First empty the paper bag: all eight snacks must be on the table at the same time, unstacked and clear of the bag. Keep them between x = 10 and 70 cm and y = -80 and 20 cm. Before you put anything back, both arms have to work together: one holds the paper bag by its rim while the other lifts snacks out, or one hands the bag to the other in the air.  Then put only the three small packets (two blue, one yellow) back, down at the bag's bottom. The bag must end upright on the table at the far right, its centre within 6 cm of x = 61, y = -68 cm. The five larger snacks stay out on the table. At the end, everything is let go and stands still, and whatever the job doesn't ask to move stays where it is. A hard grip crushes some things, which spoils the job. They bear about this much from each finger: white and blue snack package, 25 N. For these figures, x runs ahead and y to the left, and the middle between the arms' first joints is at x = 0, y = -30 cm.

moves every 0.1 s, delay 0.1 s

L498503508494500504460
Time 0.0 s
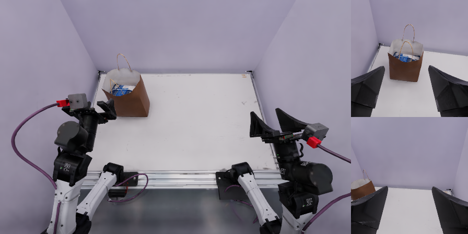C560 R571614324482464592597509523089 L427634347497498600599487503089

L497505516488499509460
L495508524482500512466
L496507527479502514493
L493510525478504513500
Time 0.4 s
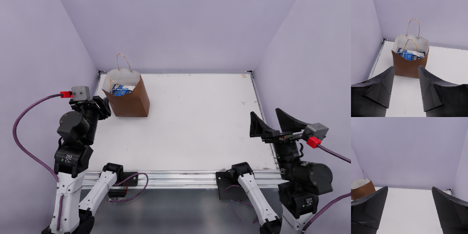C560 R571614324482464592597509523089 L425636353493510599600494508048

L491511521477505512500
L489512519477506510500
L488513519477507508500
L485517518476508505500
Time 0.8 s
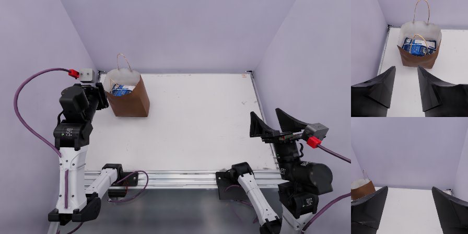C560 R571614324482464592597509523089 L420641362490533594600506508046

L483519517476508503500
L480520515477509499500
L479522514479510496500
L486515506485509495500
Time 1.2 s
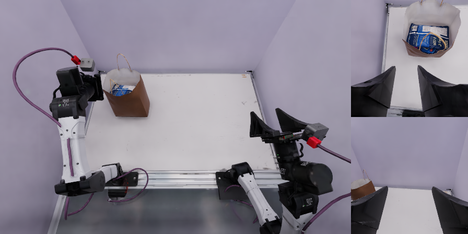C560 R571614324482464592597509523089 L412649371492558581600508505046

L490512510488509495500
L493511515489509495500
L491510521490508495500
L491513529492506495500
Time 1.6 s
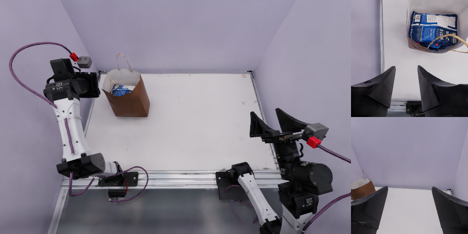C560 R571614324482464592597509523089 L406656376498570571600503500046

L496514532494505496500
L501508533498505497500
L503500525501504499500
L505496522503504499500
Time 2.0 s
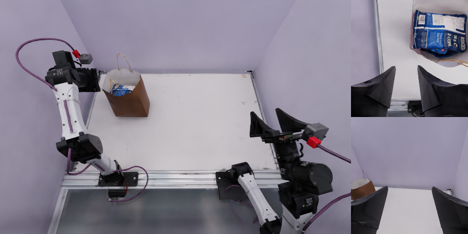C560 R571614324482464592597509523089 L402664386502578563600499499046

L508493521504504500500
L508491523505503500500
L507492523505503500500
L505492521505502500500
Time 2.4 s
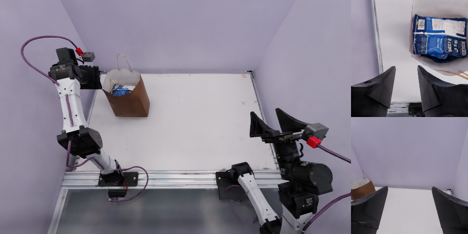C560 R571614324482464592597509523089 L402666391504578562600498496046

L504491518505501500500
L504489517506501500500
L505489516506500500500
L504490516505500500500
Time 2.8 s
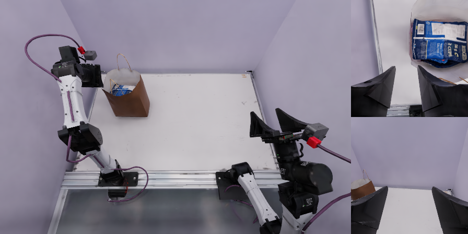C560 R571614324482464592597509523089 L402667394505579562600498495046

L504490515505500500500
L503489513505500500500
L503489509505500500500
L503487507505500500500
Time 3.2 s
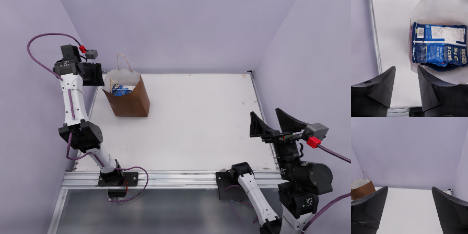C560 R571614324482464592597509523089 L403668397505579562600498495046

L503487506505500501500
L503487506505500501500
L503488506505500500500
L503488506505500500500
L502491504503500500500
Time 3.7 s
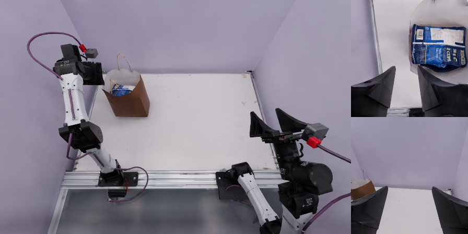C560 R571614324482464592597509523089 L403667398505577563600498495046

L501495502
L501499500
L501503499
L501504499
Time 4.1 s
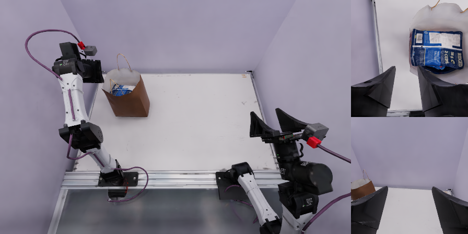C560 R571614324482464592597509523089 L403664399504575566600499495046

L501504499
L501504499
L501504499
L500503498
L500502498
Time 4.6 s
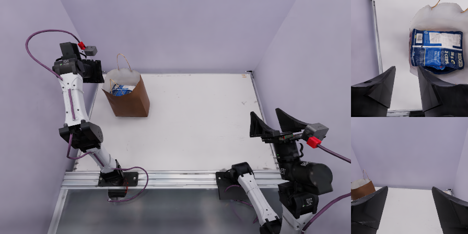C560 R571614324482464592597509523089 L403664399504575566600499495046

L500502498
L500502498
L503515504
L505527510
L505525510
L504520513503501501500
L500509516507500502500
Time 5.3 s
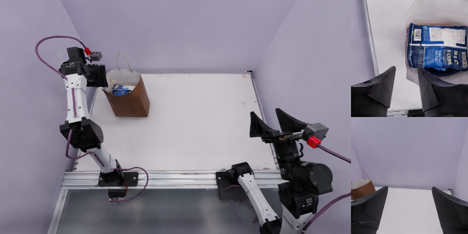C560 R571614324482464592597509523089 L406674400507579561600496494046

L498509514507500502500
L499506512506500502500
L499501512507500502500
L499500511507500502500
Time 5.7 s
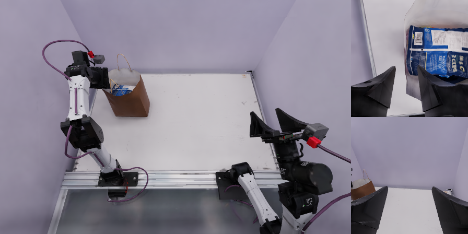C560 R571614324482464592597509523089 L406680403507579561600496493046

L499498508506499502500
L499498506505499502500
L499496506505499502500
L499498506505499502500
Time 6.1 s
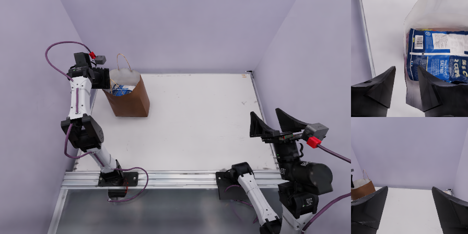C560 R571614324482464592597509523089 L406683405507578562600496493046

L499500505504499502500
L498501505504499502500
L498498505504499502500
L498495504504499502500
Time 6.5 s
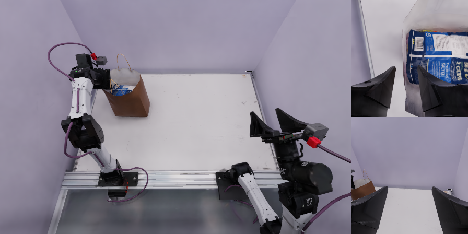C560 R571614324482464592597509523089 L406685405507578562600497493046

L498493503504499502500
L498494503504499502460
L498494502503499501460
L498494502503499501467
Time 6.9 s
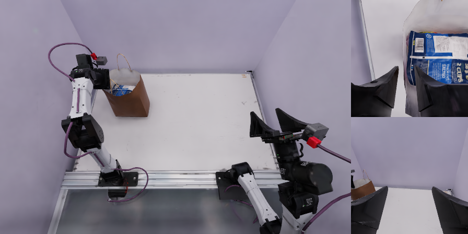C560 R571614324482464592597509523089 L406685406507577563600497493019

L499494499
L499495498
L499495498
L499496499
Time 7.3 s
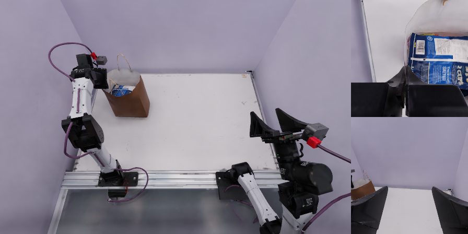C560 R571614324482464592597509523089 L406685407506577564600498493003

L499496499
L499496499
L499496499
L500496499
L500496500
L500496500
L500496500
L501496500
L501497500
L501497500
L500497500
L500497500
L500497500
L501482500
L501467500
L510458496501499500498
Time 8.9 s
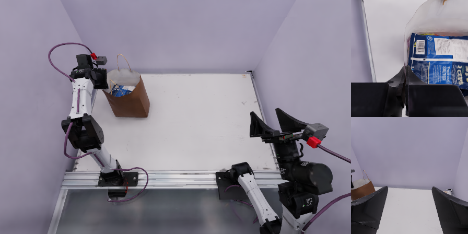C560 R571614324482464592597509523089 L406685405505578563600498494003

L519454498504499500498
L532469497505498498498
L543482492504497497498
L547486486504495496498
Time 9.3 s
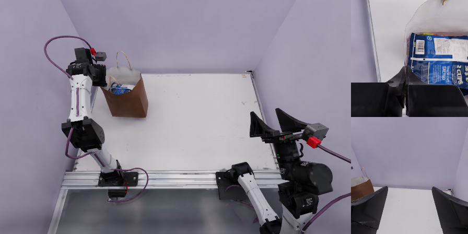C560 R571614324482464592597509523089 L409676402501579561600502495003

L548485483506494496498
L545484484507492496498
L542485488508491496498
L541487491508490496498
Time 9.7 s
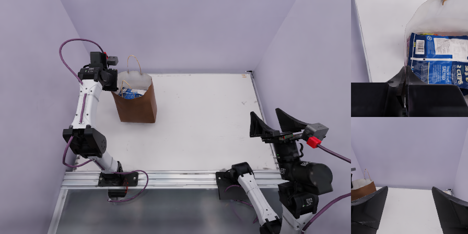C560 R571614324482464592597509523089 L424676394501581559600502495003

L541489492508489496498
L542490492508489496498
L542490491508489496498
L542489491508489496498
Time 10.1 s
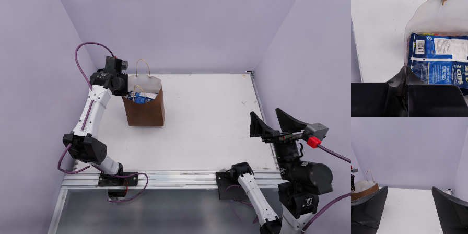C560 R571614324482464592597509523089 L436676387497581559600504499003

L541489491509488496498
L541489492509488495498
L541490492509487495498
L541489492509487495498
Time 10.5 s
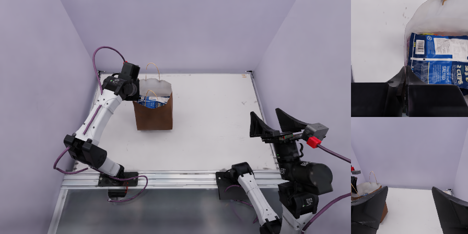C560 R571614324482464592597509523089 L450676380494581559600505503003

L542489492509487495498
L542489492509487495498
L542488495509486496498
L543488497509486496498
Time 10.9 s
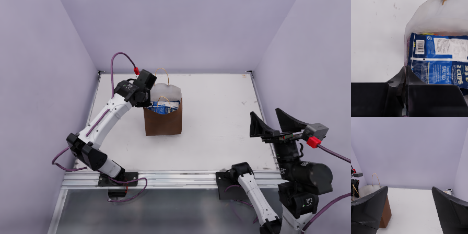C560 R571614324482464592597509523089 L462677371492581559600505507003

L546488500510486496498
L546491500510485495498
R496502514493499501464 L533491506510487496498
R492504528485497501464 L519490511509488496498
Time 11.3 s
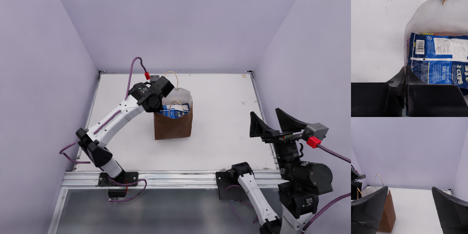C560 R571614325482464592597509523084 L474676365489580558599505511003

R486507540478496501474 L507490517510490497498
R482511546474495502500 L503488519510491498498
R489513531480498502500 L504488520510493498498
R489514524481498502500 L506488520510493497498
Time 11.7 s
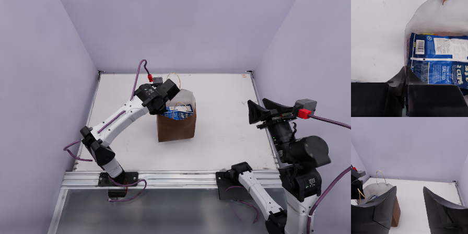C560 R566616338478483596596513524053 L477677363487581558599505515003

R488512519483498501500 L506489520510494497498
R490503511488498502500 L505492517508495498498
R485509518485498501500 L504495512506497499498
R484516523482500499500 L502497508504499499498
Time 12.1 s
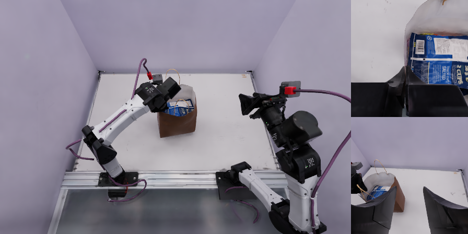C560 R561620346475501597595516525053 L478675367486577562598503520003

R488510516486501500500 L501498504
R485513518485501499500
R485517518484502498500
R487511513487501498500
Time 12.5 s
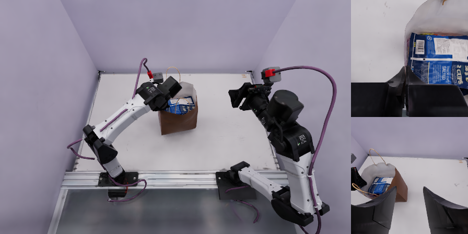C560 R555626355473519594596517524053 L479674368486576564598501521003

R484512514486501497500 L498500498
R482518514485502496500 L498500498
R483515510487501496500 L498500498
R482516509487502496500 L498500498
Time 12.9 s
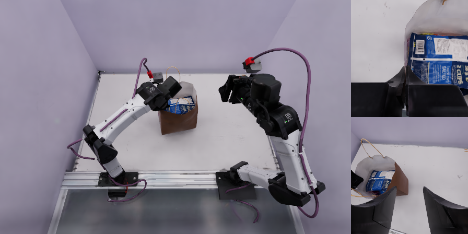C560 R548633363474537589596515522053 L479674369486575564598501521003

R482518509486502495500 L499500498
R483514507488502495500 L499501498
R480519507487502493500 L499501498
R482521505488502492500 L499500498
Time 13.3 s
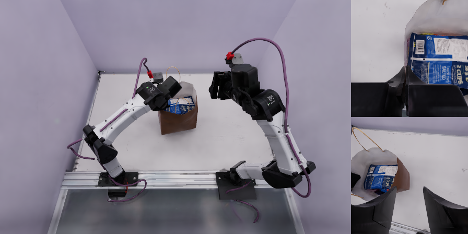C560 R540640368476552582597512521053 L479674369486575564598501520003

R483519503489502492500 L499500498
R491511500493503495500 L499498498
R494508498495503495500 L499498498
R496504496497503496500 L500498499
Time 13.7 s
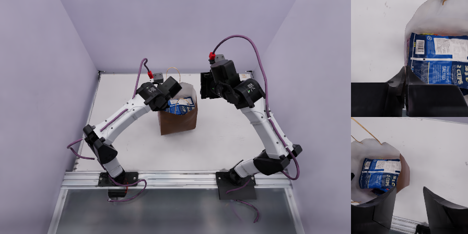C560 R533649371481564574598506520053 L478675368485576564598502520003

R494502496497503496500
R494503498497502496500
R496503498498503497500
R498501497498502497500
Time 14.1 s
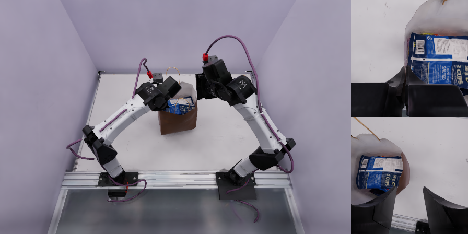C560 R530652372484569571598502520053 L478674368486575564598501520003

R499498496499502498500
R498497496499502498500
R498499497499502498500
R499498496
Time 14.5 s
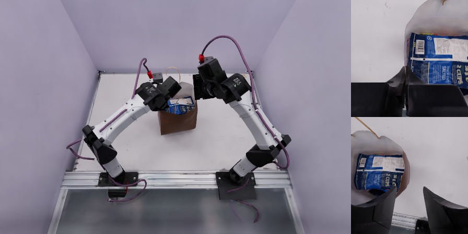C560 R528654372486571569598500520053 L478674368486575564598501520003

R501496496
R503493495
R503491495502502499500
R503492495502502499500
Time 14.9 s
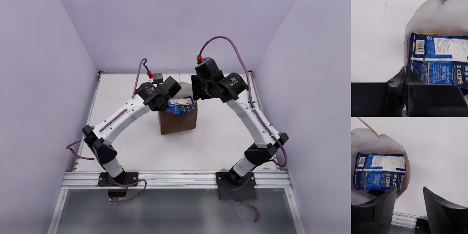C560 R527656372487573567598500520053 L478674368486575564598501520003

R503491495502502500500
R503493496
R504495497
R503495498
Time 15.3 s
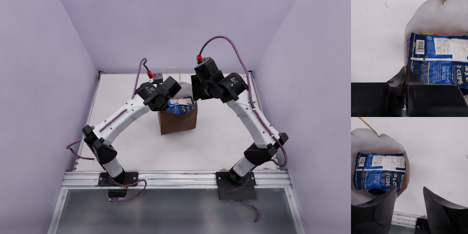C560 R527655372488572568598499519053 L478674368486575564598501520003

R502496498
R501496498
R501496499
R500497499
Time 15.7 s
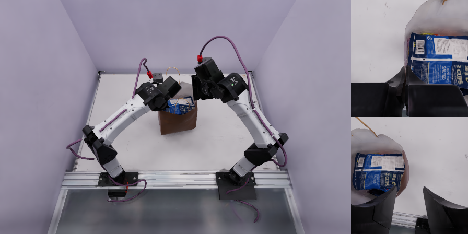C560 R528654372489572568598498518053 L478674368486575564598501520003

R501497499
R500497499
R500498499
hold
hold
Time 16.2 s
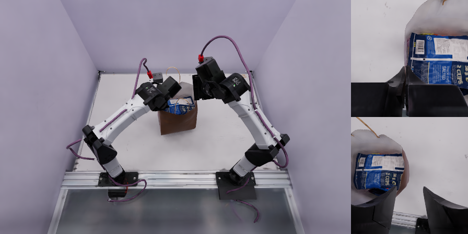C560 R528653371488571569598499518053 L478674368486575564598501520003

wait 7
R491512503498504500500
R483523505496509501500
R483535509494511501500
R487544514493512499500
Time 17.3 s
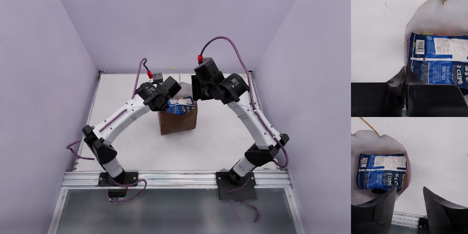C560 R526654370488572569599501516053 L478674368486576564598501520003

R494542515494511498500
R498535515496509498500
R500528515498508499500
R501526515499507498500
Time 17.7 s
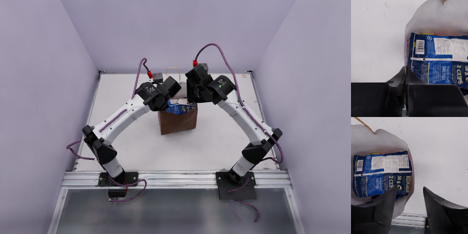C560 R523664372493576565600501509053 L478674368486576564598501520003

R503521513499506498500
R503520512499506498500
R504519512499506498500
R505521511498506497500
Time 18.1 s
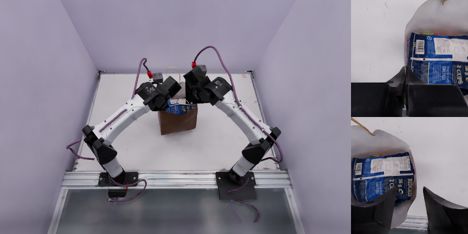C560 R522667374494576565600502507053 L478674368486576564598501520003

R506522511498506496500
R507522511498506496500
R507523512498506496500
R507520511498505496500
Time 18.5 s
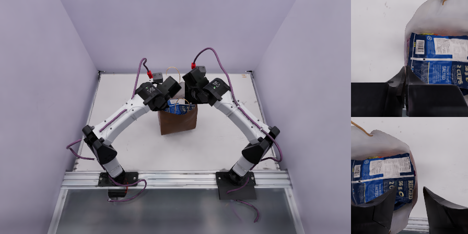C560 R521670375495576565600502505053 L478674368486576564598501520003

R507517510498505497500
R507515508498504497460
R507514507498504497460
R507514507498504496460
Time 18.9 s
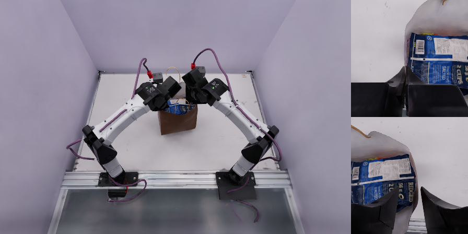C560 R522671376496576565600501504030 L478674368486576564598502520003

R502513506498503498484
R502512504497502498490
R501509501497500499492
R501506499498498499493 L503499499
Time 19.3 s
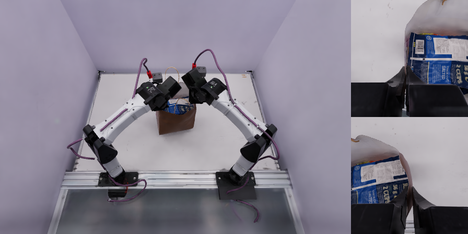C560 R523673377501576565600500499007 L477674369483575564598504522003

R501504498498498499494 L503498498
R501503499498498499494 L503498498
L503498498
R502500499 L503498499
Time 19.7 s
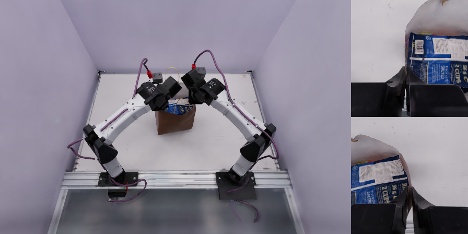C560 R523674378501576565600500499006 L477674369483575564598504522004

R502500499 L502498499
L502498499
L502498499
L501498499
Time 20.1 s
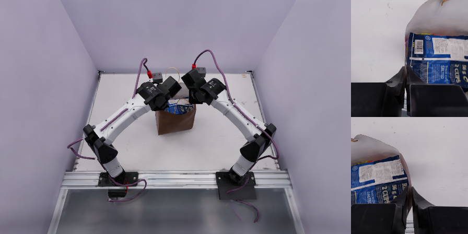C560 R523674378501576565600499499006 L477675369484575564598503522005

L500498499
L500498499
L499498499
L499498500
L499498499
L499498500
L499498499
L499498500
L499498500
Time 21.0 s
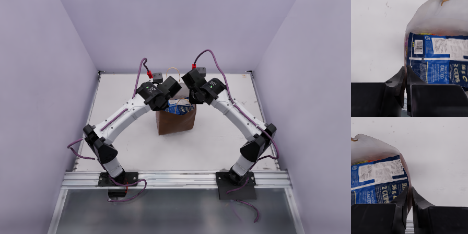C560 R524674377501577564600499500006 L478675369485576564598502521005

hold
hold
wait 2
L499500500500500501531
L499500500500500501531
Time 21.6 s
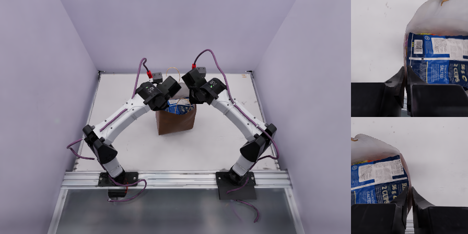C560 R524674377501577564600498500006 L478674369486576564598501521007

L498502500500500502526
R498491502504504505495 L491521497493499511500
R491479510510506512495 L491541497487499517500
R490480509510506512496 L491544496486499518500
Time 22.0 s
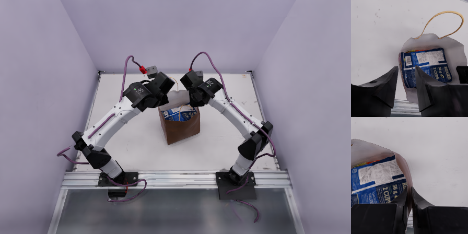C560 R526680375506582557599489506005 L480663370497569573597483519035

R490480509510506512496 L490539495487499517500
R491480509509506511496 L489515489492499513500
R493482507508504509496 L489490484497499507500
R495486505506503506496 L491474483501499503500
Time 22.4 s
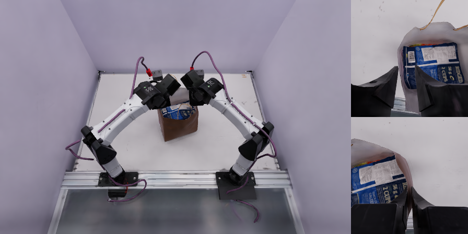C560 R524678376503580560600494503005 L480672370490574566598495520035

R497491504504502503496 L490458481505505499518
R499496503 L484456480505510499518
R499498502 L482469482503510500514
R499499502 L476472482502516501500
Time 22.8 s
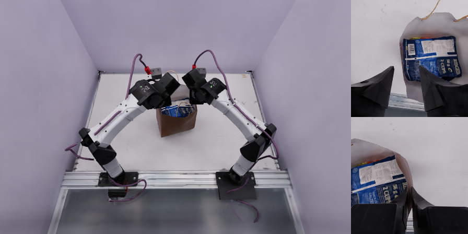C560 R524675377501578563600499500005 L479664367492572569598495517052

R499499502 L473477484501521501500
R499501487500502499496 L471486485499526502500
R499504471499505498496 L471490487498529502500
R499504471499505499496 L484493491498524501500
